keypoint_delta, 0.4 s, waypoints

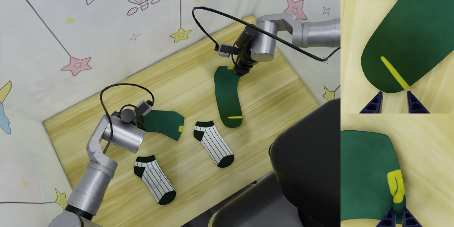R 269 959 451, -10 99 14, 33 -10 94, 9. L -159 942 207, -6 95 31, 69 26 -67, 27. Camera 1002, 0 97 26, 100 0 0

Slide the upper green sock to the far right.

R493504450498499503481501488 L512500505499504478518503503
